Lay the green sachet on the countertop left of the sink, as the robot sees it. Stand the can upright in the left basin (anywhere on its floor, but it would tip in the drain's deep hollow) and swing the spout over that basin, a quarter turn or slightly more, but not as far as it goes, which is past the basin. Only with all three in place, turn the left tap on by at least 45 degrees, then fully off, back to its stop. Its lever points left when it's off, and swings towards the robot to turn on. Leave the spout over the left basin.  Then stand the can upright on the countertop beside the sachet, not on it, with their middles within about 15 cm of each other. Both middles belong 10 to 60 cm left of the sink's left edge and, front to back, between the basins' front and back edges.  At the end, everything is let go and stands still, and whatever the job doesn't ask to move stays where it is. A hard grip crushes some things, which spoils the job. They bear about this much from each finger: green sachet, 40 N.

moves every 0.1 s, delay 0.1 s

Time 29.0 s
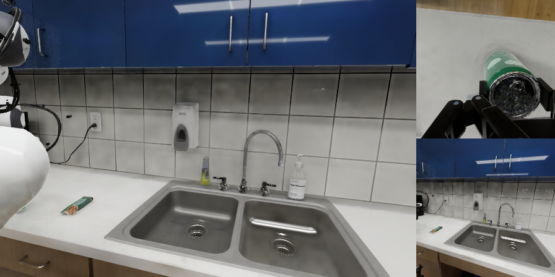C509 R317586433501600499401501511059e382470346

R544463497500505501490
R548476493500505501490
R552487489499504501490
R553493488499503501490
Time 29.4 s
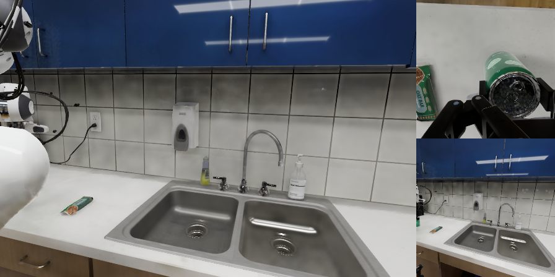C509 R328577435502600499401502517059e387465343

R554494488500502502490
R541494490501501503490
R541494491501500503490
R542493491501500504490
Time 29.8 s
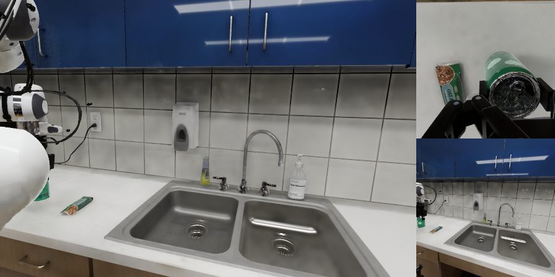C509 R341577434503600498402503521059e392460341

R546494491502501504490
R538494492502501504490
R539493491502501504490
R540493491502501504490
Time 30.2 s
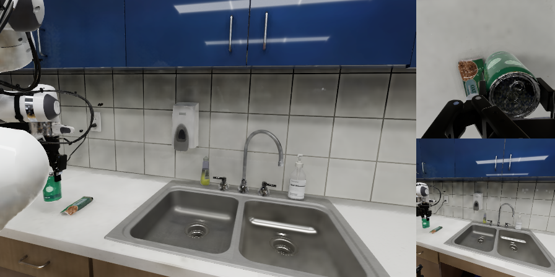C509 R353577434503600498403504523059e396457339

R545493491502501504490
R536494492501500504490
R538494492501501504490
R539494492502501505490
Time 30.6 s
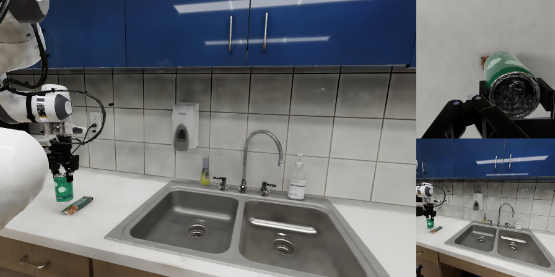C509 R365577434504600497403504526059e400455337

R544494492502501505490
R535494492502501505490
R537493492502501504490
R538493492502501504490
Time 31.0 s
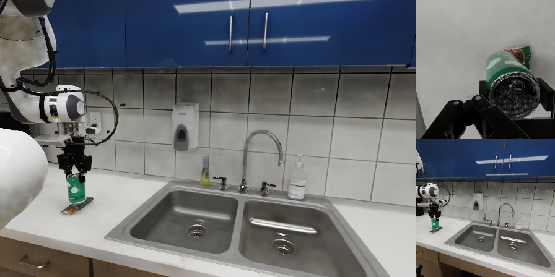C509 R377577434503600496404504528059e404453336

R543494492503501504490
R534495493503501504490
R536495492503501505490
R537494492503501505490
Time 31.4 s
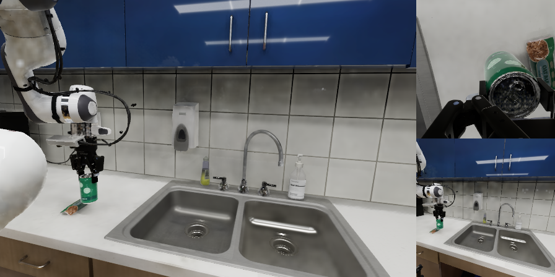C509 R389577434503600496405504531059e408451335

R543494492502502504490
R534494493503501504490
R536494494503501504490
R536495494503501504490
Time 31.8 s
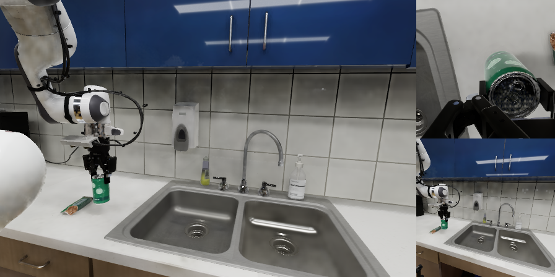C509 R401577433503600496406504533059e411450334

R542495494503502504490
R533495494503501504490
R535495494503501504490
R536495494503501504490
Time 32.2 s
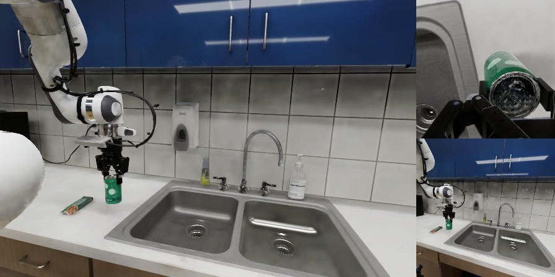C509 R413577433502600495407504536059e414450334

R541495494503501504490
R532495495503501504490
R534495495503501504490
R535495495503501504490
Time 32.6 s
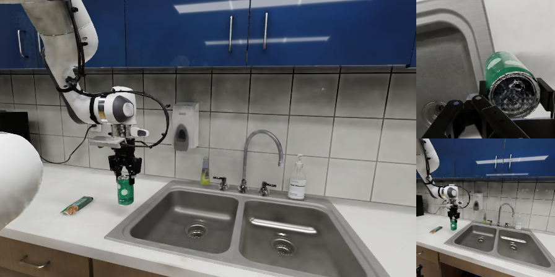C509 R425577433502600495408504538059e417450334

R541495494503502503490
R533495495503501503490
R534496495503501503490
R536496496503501503490
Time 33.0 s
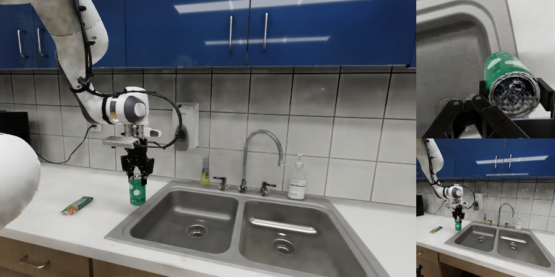C509 R436577432502600495409504541059e419450334

R541496497503502503490
R533497498503501503490
R535499500503501503490
R537502502503501503490
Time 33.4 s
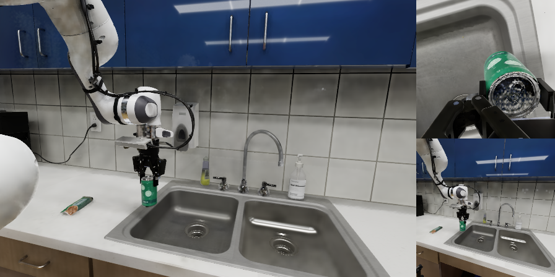C509 R447576430501600495410503544059e422450334

R538504503503501503490
R542511504502502503490
R543518505502502502490
R534518506502501502490
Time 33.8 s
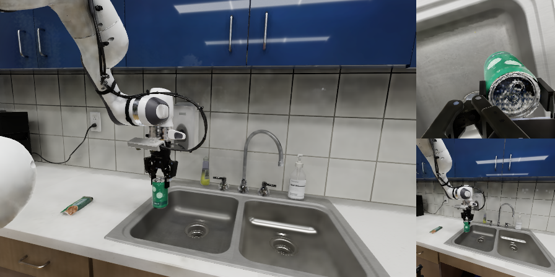C509 R459578429500600495411502546059e425451336

R529527507503500502490
R526533508503500501490
R521530508504500501490
R517536508503500501490
